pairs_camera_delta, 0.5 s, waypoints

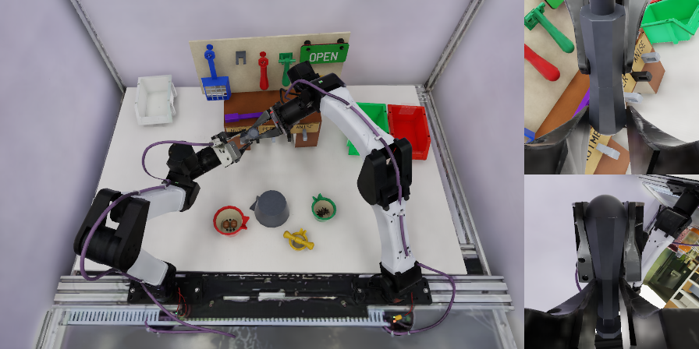R -25 -105 866, -84 43 32, 49 87 12, 20. L -46 -100 918, 85 -50 18, 49 87 11, 32. Camera 957, -3 -49 -87

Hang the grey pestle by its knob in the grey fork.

R: rotation rx=+0.1 ry=+0.7 rz=+0.2 grip=+15 | L: position x=+2 y=+2 z=+0 rotation rx=-0.3 ry=+0.1 rz=+0.0 grip=-14
